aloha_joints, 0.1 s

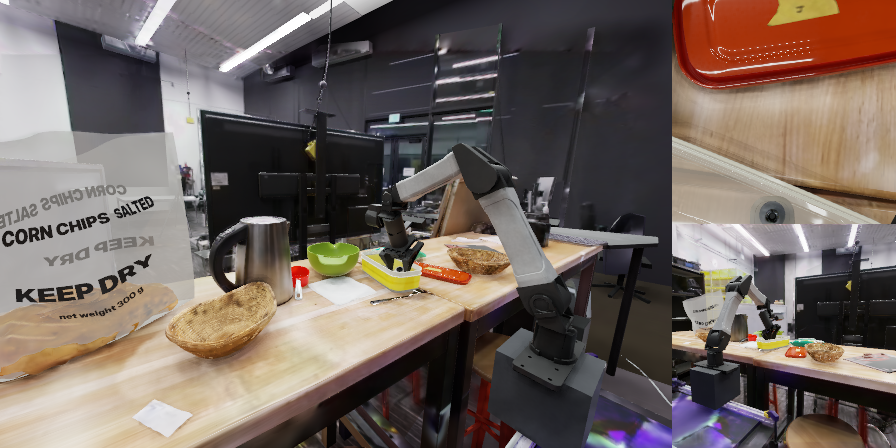R joints 2 120 93 -61 30 86, 406 -31 40, 6 -49 -87, -99 -10 -1, 58. Camera -103 616 327, 78 -60 -17, -60 -80 3
[0.037, 2.090, 1.626, -1.063, 0.520, 1.499, 0.79]

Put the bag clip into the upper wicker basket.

[0.037, 2.090, 1.626, -1.061, 0.520, 1.497, 0.79]
